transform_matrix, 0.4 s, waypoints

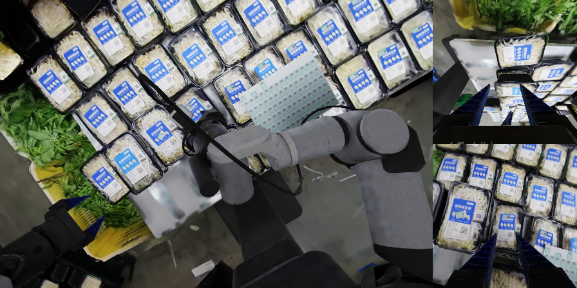R 455 -60 177, 48 11 -87, 29 -96 3, 43. L 401 327 216, 1 -29 -96, 100 4 0, 70. Camera 428 -110 828, -10 7 -99, -54 -84 0
right matrix: 0.830 0.288 0.477 0.455 0.267 -0.957 0.114 -0.060 0.490 0.033 -0.871 0.177; gripper: 0.043
left matrix: -0.034 0.999 0.012 0.401 0.958 0.036 -0.286 0.327 -0.286 0.001 -0.958 0.216; gripper: 0.070

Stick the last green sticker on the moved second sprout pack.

right matrix: 0.833 0.056 0.550 0.424 0.088 -0.996 -0.032 -0.214 0.546 0.075 -0.834 0.139; gripper: 0.044
left matrix: -0.034 0.999 0.011 0.401 0.958 0.035 -0.286 0.327 -0.286 0.001 -0.958 0.216
